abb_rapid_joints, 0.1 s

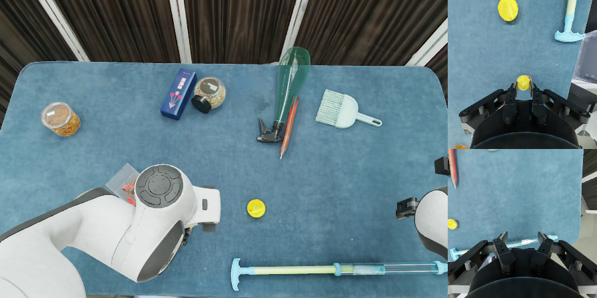R joints 0 -12 -25 -150 -7 138 -59, 387 -420 173, 0 1 -100, -7 -100 -1, 70. L joints -16 -4 -8 -161 -2 157 17, 343 97 80, -1 0 -100, -99 -11 1, 27. Camera 242 -3 844, 36 3 -93, 10 -100 1
T_ROB_R: MoveAbsJ [0.4,-12.2,-25.3,-149.9,-7.4,138.5,-59.3], vmax, fine, tool0;
T_ROB_R: g_MoveTo 70.0;
T_ROB_L: MoveAbsJ [-16.1,-3.8,-8.2,-160.5,-2.4,156.6,16.6], vmax, fine, tool0;
T_ROB_L: g_MoveTo 27.1;

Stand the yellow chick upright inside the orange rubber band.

T_ROB_R: g_MoveTo 69.8;
T_ROB_L: MoveAbsJ [-15.3,-3.1,-7.4,-163.0,-1.5,159.8,18.1], vmax, fine, tool0;
T_ROB_L: g_MoveTo 0.4;
